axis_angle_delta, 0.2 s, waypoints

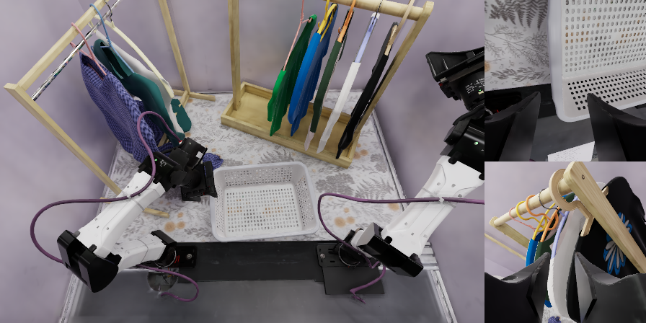R 285 -377 564, 100 1 8, 6 -76 -65, 29. L 154 157 173, 28 -26 -92, 8 -95 30, 55. Camera -191 30 943, 52 2 -86, 0 -100 -2

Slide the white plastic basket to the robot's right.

right position: 0.0 0.0 0.0; rotation: -0.58 0.59 -0.56 0.1; gripper: 3.0
left position: -0.2 0.6 -0.5; rotation: 0.93 0.37 0.01 1.6; gripper: 5.6
